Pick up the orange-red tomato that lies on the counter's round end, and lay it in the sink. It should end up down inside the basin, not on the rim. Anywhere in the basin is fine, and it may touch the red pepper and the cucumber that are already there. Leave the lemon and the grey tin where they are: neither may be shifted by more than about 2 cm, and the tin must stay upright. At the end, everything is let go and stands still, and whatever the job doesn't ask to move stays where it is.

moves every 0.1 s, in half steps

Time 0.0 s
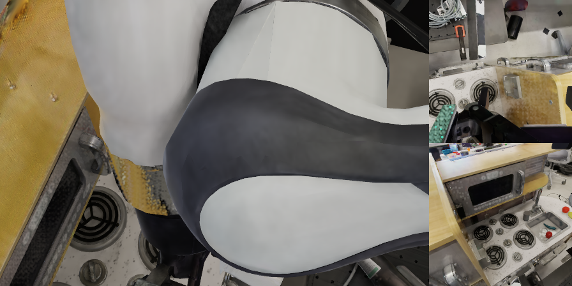C563 R500635280510593466456473414087e611552288

R501508517
R503518532503500503500
R505534562504498504500
R507544578507498504500
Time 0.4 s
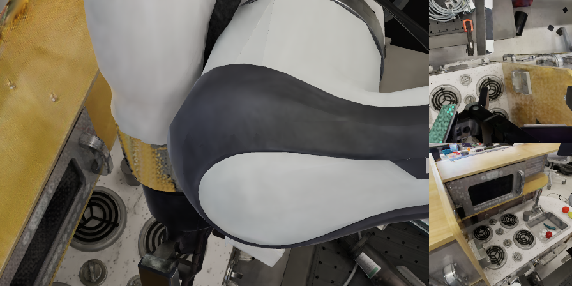C563 R501639289509594468457475413087e611552289

R509554599509500505500
R507560610510498507500
R510566613507498507500
R508564612507498507500
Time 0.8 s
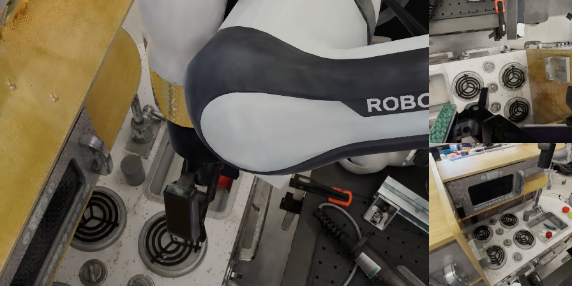C563 R503652311505596473459478412087e608552292

R508564612510498507500
R507564610510498507500
R508566609509498505500
R507566613509498505500
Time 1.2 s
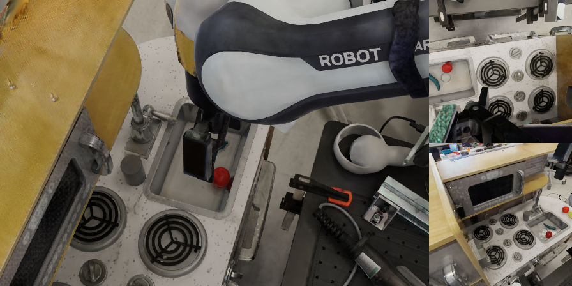C563 R505665334501598480460482410087e602553297

R507566610510498507500
R505566609510498507500
R507568610509498505500
R505568612509498505500
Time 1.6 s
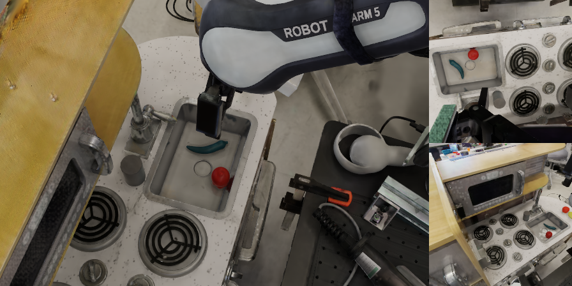C563 R507678354498599486462486409087e594556303

R502568609507498507500
R502568606509498508500
R502572606509498508500
R501572605509498505500
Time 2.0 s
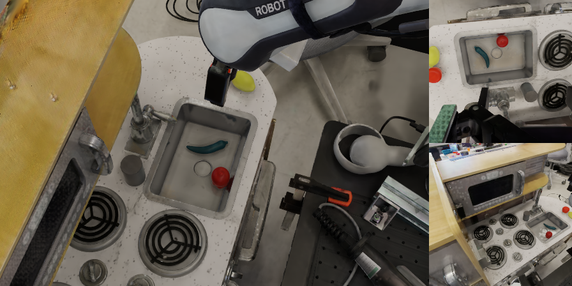C563 R508694379493599493464491407087e582563314

R501574605507498507500
R499574606507498507500
R499578603509498508500
R498580602509498505500
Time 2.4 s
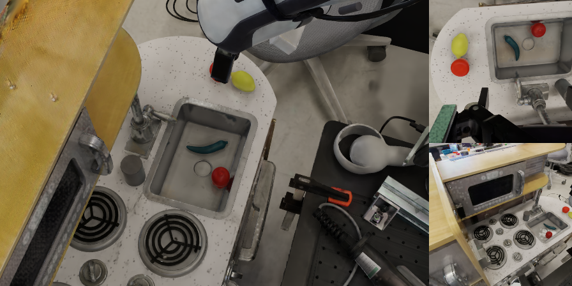C563 R510708399490599498465494407087e573573325

R495584596509498508500
R493586595507500507500
R494584585507500507500
R491580574507498507500
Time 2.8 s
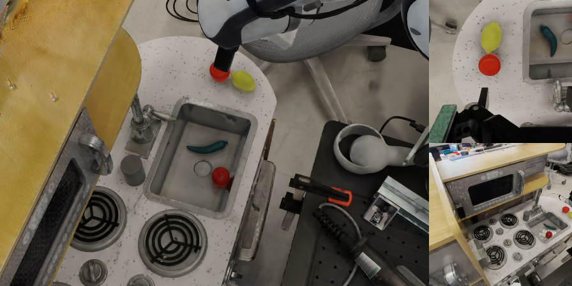C563 R510728419485599504466499406087e567590340

R488570554504498504500
R492566544
R490554531
R489548523
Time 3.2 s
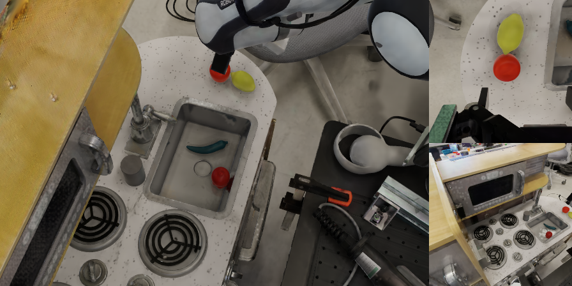C563 R509741426484599506466500406087e565602347

R493532513
R493522507
R496508504
R497502503
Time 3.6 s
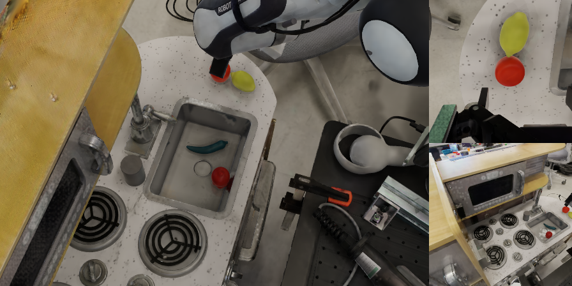C563 R508746428484599505466500406087e564608349

hold
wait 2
R499510507
R498522511
R495542517
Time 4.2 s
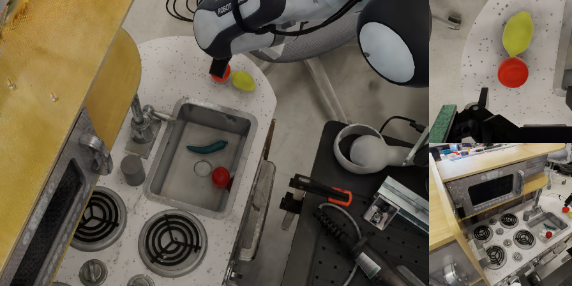C563 R508749429484599506466500406087e564611350

R492550520
R489552520
R491552516500500503500
R490542510
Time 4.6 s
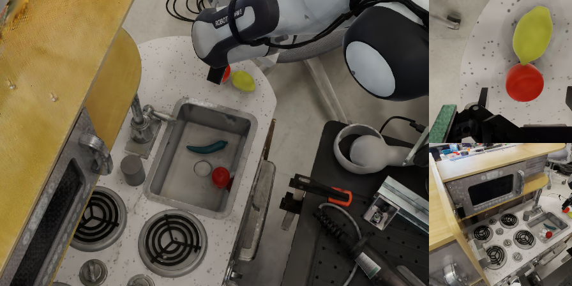C563 R506759432484598506466500406087e563621352

R493532507
R493516504500500500460
R494510503500500500460
R499506501500500500460
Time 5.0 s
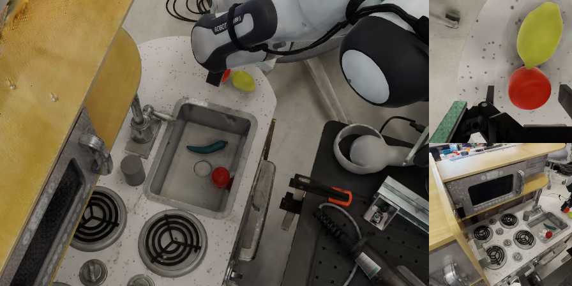C563 R505763433483598506466500406074e563626353

R500502500500500500460
R500500500500500500460
R499500501500500500460
R499500501500500500460
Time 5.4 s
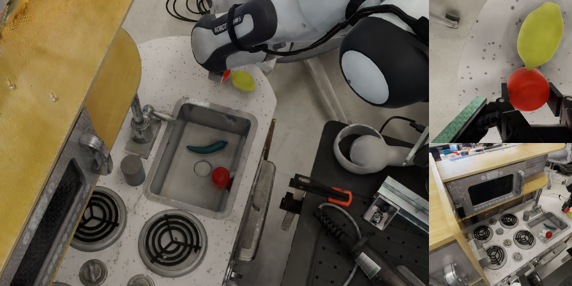C563 R505763433483598506466500406046e563626353

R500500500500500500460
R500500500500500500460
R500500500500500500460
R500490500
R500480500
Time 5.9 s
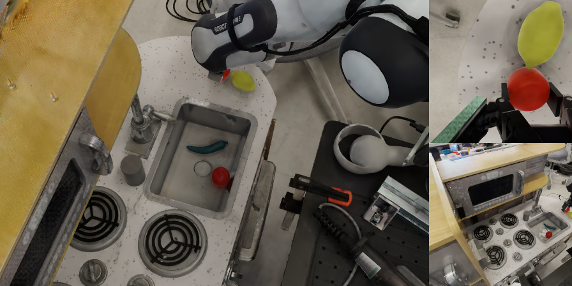C563 R505762433483598506466500406046e563625353

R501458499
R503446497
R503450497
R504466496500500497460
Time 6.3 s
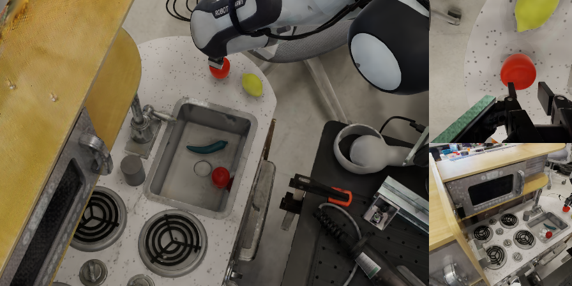C563 R505753434483598506466499406027e564618352

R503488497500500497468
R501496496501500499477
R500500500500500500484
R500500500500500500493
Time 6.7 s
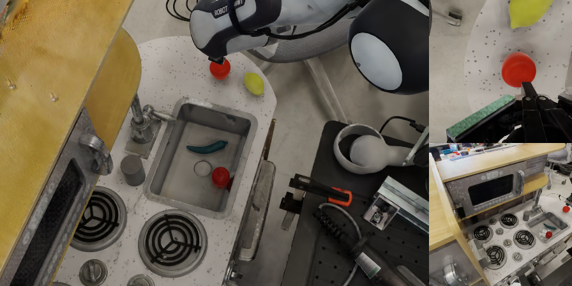C563 R505752433483598506466500406000e563616352

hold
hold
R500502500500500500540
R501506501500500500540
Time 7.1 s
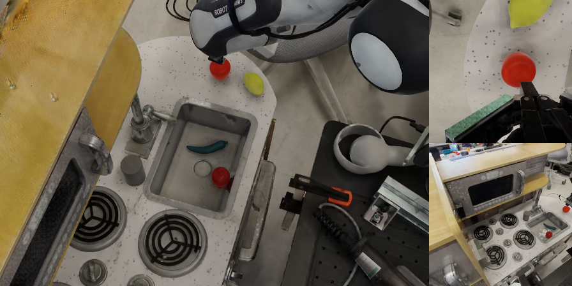C563 R505752433483598506466500406007e563617352

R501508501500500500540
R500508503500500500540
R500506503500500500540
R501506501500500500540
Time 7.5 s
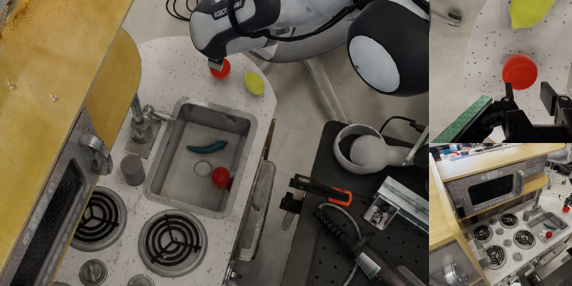C563 R505754433484598505466500406041e563618352

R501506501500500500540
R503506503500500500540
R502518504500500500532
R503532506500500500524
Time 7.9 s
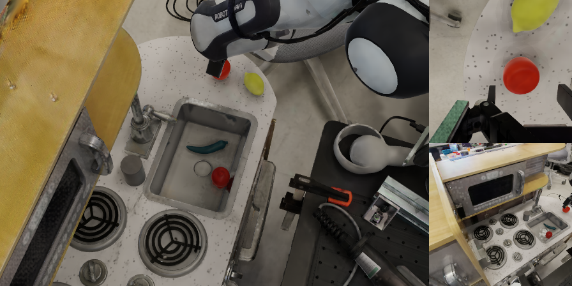C563 R506756433484599505466499406076e563620352

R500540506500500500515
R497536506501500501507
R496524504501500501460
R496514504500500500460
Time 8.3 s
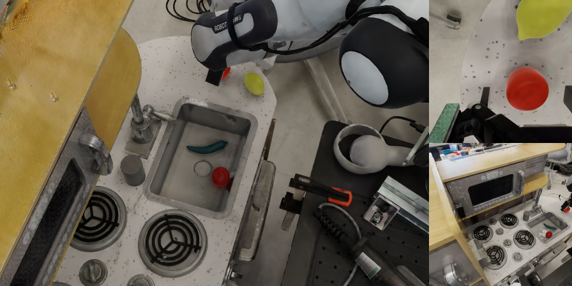C563 R505763434484599506466500406079e563626353

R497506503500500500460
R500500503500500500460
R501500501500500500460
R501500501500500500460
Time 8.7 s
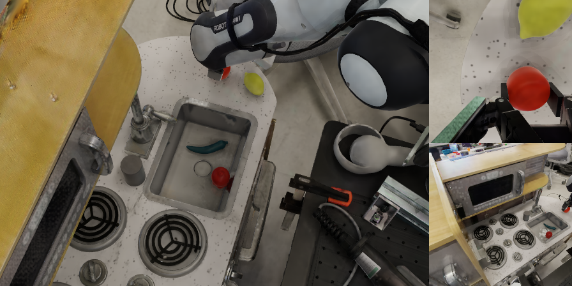C563 R505763434484599505466499406046e563627353

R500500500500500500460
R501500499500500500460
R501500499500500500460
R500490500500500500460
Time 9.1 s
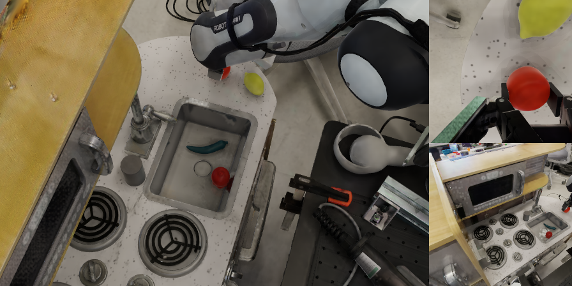C563 R505763434484599505466500406046e563627353

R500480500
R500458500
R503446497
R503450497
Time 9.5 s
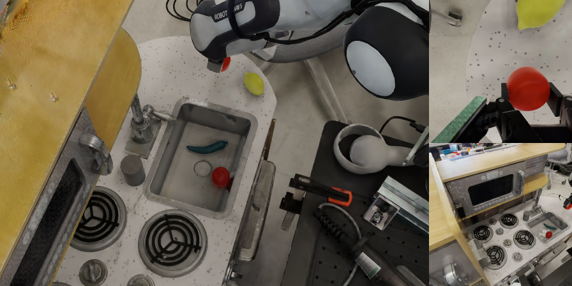C563 R505755435483598505466499406046e564621353

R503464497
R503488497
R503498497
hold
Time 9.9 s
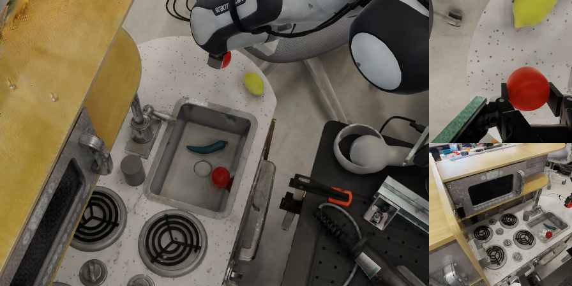C563 R505752434483598505466499406046e564618352

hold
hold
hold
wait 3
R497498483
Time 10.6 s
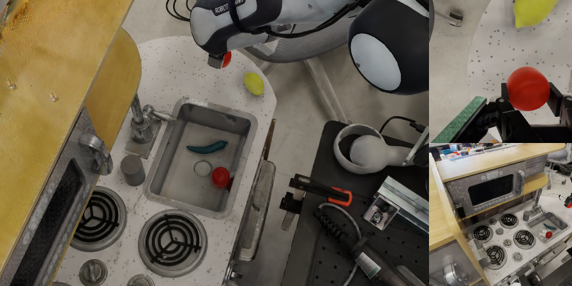C563 R505752434484599505466499406046e563617352

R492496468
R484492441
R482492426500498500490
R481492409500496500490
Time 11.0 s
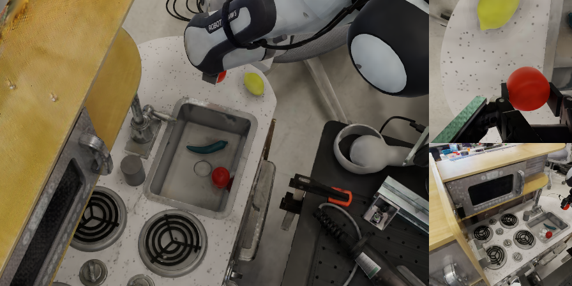C563 R502751422484599505467499405046e561611347

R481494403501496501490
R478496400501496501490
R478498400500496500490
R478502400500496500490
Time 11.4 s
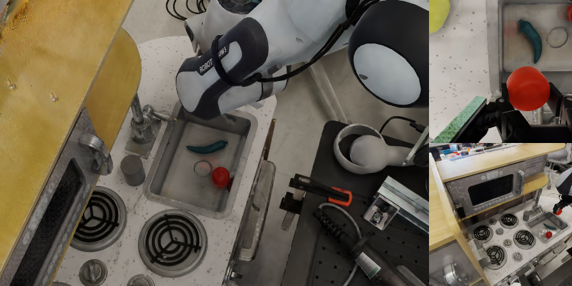C563 R497751401484599505471500404046e557603340

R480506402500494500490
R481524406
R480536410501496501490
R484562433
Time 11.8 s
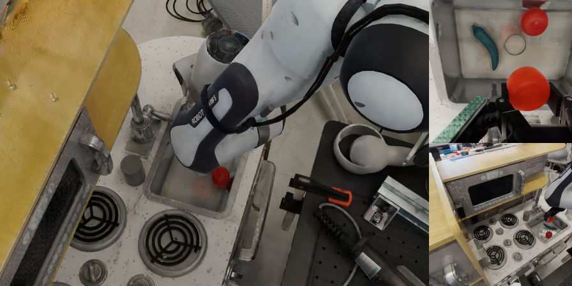C563 R493756381484599504474500403046e553603335

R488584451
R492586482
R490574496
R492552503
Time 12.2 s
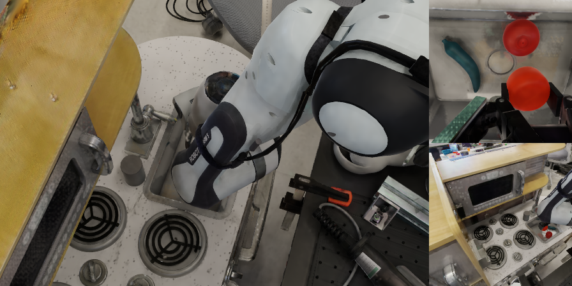C563 R493772377484599505474501403046e549615335

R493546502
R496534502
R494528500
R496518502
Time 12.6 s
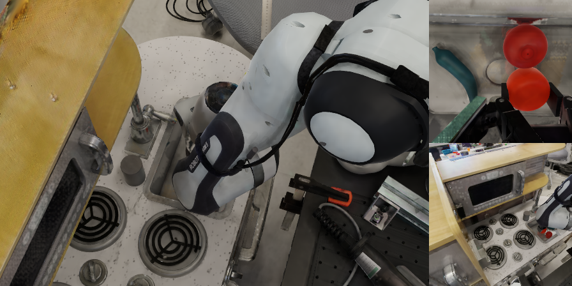C563 R493778377484599505474501403046e548622336

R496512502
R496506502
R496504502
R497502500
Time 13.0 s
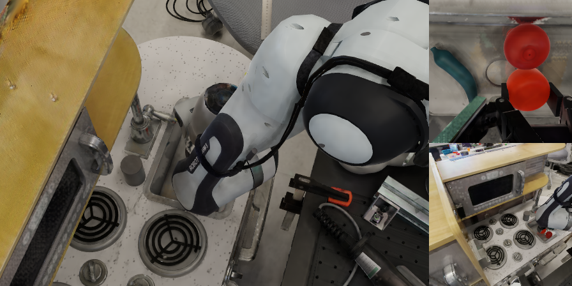C563 R492779377483598505474500403046e548623337

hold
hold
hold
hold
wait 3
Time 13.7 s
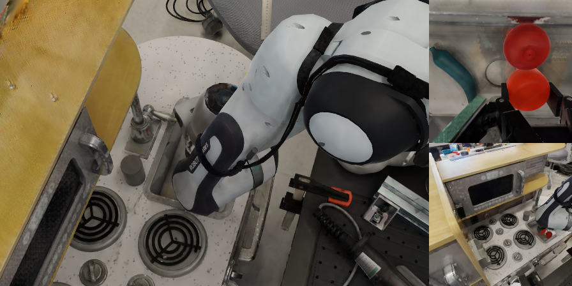C563 R492779377483598505474500403046e548623337

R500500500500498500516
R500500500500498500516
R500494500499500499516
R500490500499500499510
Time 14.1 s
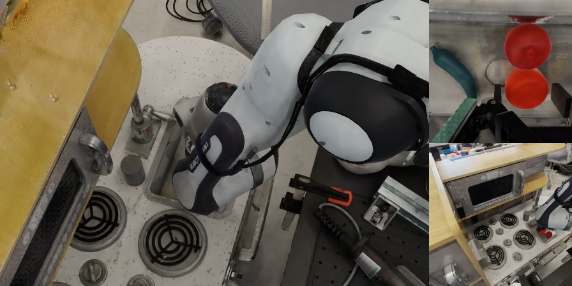C563 R492779377483598505475500403060e548623337

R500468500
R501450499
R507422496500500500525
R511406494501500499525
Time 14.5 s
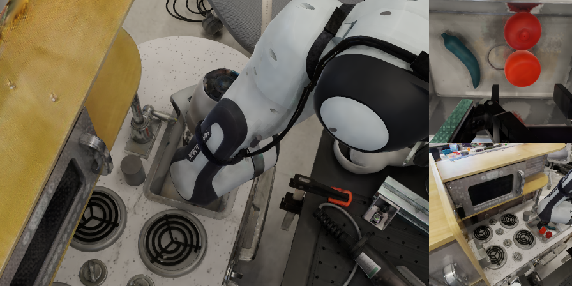C563 R491767377482598505475500403069e550613336

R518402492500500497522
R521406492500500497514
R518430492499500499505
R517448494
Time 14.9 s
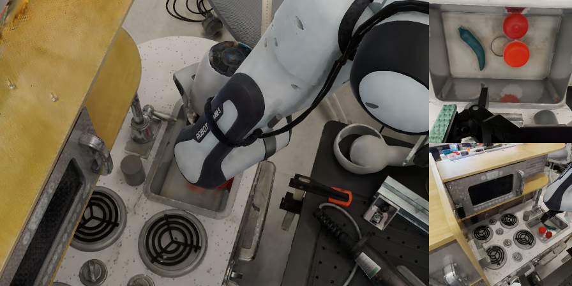C563 R494750376483598504475500403087e554597332

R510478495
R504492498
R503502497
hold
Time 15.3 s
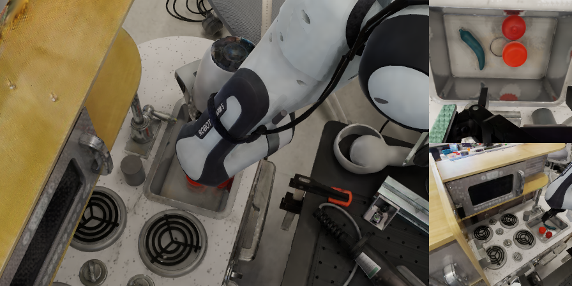C563 R495749376483599504475500403087e555595331

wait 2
R508496512500506500500
R515494525500512497500
R528488546497520494500
R536486555496526493500
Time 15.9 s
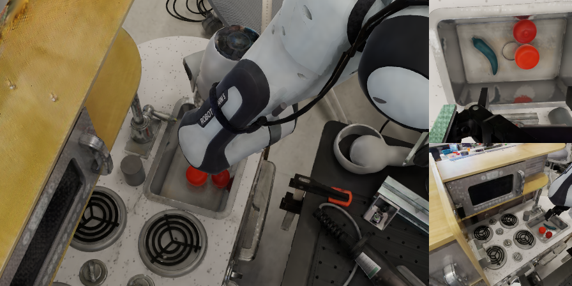C563 R499747383486599505464500407087e556595332

R544484573494532492500
R551488583494536492500
R551492589494538492500
R553496587494538492500
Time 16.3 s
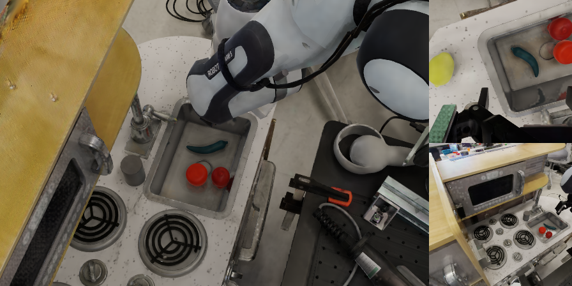C563 R510745400493600504440499420087e557595334

R553502587493538490500
R551504589493538490500
R544506579493534493500
R538510565494528495500
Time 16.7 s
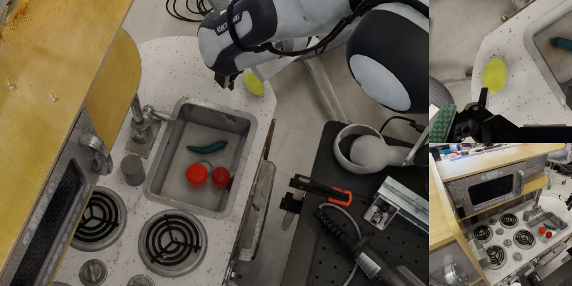C563 R520745417499600501421500439087e558601339

R527508547497516497500
R521506539
R512506525
R511504518
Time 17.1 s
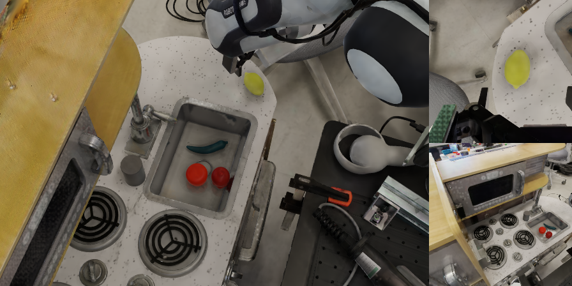C563 R524746425500600500418500443087e559605343

R504502507
hold
hold
hold
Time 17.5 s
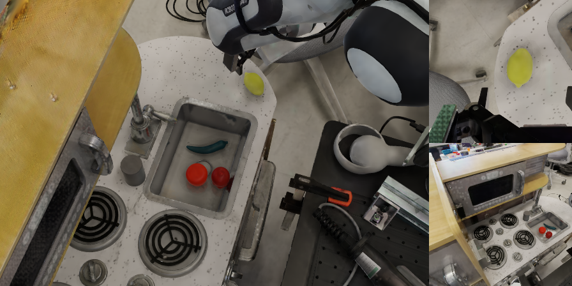C563 R525746425500600500418500443087e559606343

R501518499500504500484
R503536497500508500484
R500564497500510500488
R499574499500512500500
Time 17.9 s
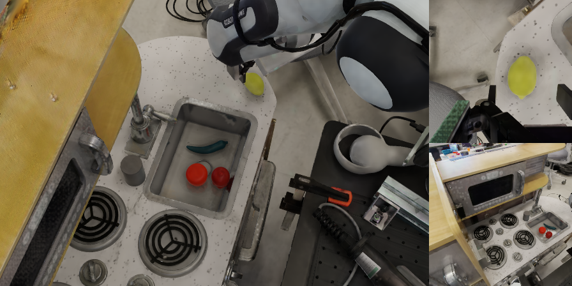C563 R525753424501600500416500446071e558610344

R499562501500508500500
R497544503
R497522503500500503460
R497516503500500503460
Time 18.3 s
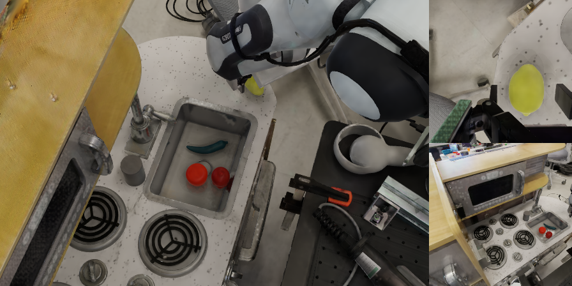C563 R525763424501600500414500449063e557618346

R499510501501500501460
R499504501500500500460
R497500500500502500460
R500500500500502500460
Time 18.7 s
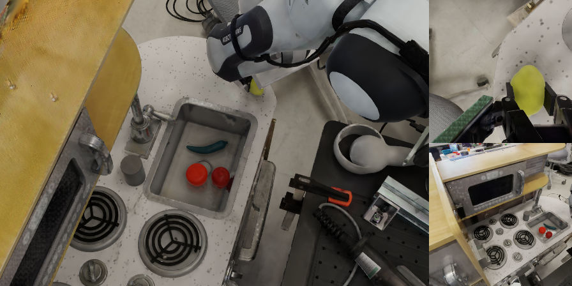C563 R525764424500600500414500449036e557619347

R501500501500500500464
R500500500500500500464
R499496501500496500464
R494490500500490500490
